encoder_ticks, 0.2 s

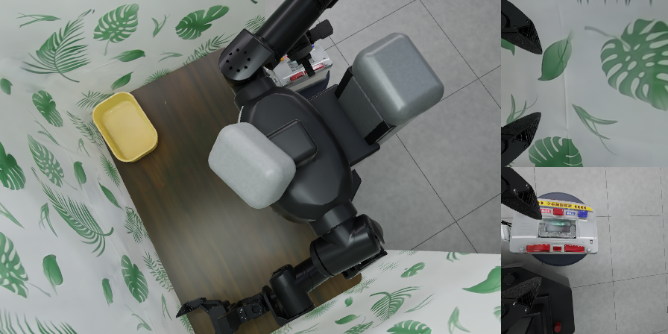R joints -87 -163 165 -115 158 -38 -5, -348 -370 -11, -30 3 -95, 9 100 0, 92. L joints 21 6 7 -139 9 40 -8, 479 234 239, 95 -14 -27, -14 -99 2, 92. Camera 186 123 1429, -10 -17 -98, -86 50 0
1062,188,3920,745,3840,1615,1986,92,2285,2121,2127,463,2151,2505,1963,92

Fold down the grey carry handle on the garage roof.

done
